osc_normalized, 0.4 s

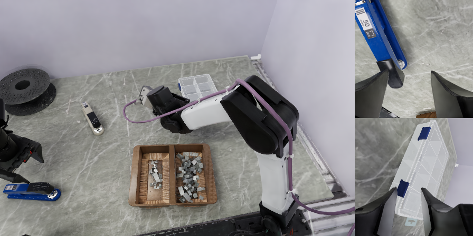R 442 -130 71, 86 -15 -48, 38 -44 81, 34. L 249 336 91, 13 12 -98, 88 -47 6, 61. Camera -137 -12 711, 62 -11 -77, -18 -98 0

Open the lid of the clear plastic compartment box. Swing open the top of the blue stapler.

[0.001, 0.001, 0.002, -0.005, -0.003, -0.010, 0.23, -0.022, -0.001, 0.000, -0.017, 0.050, 0.058, -0.37]
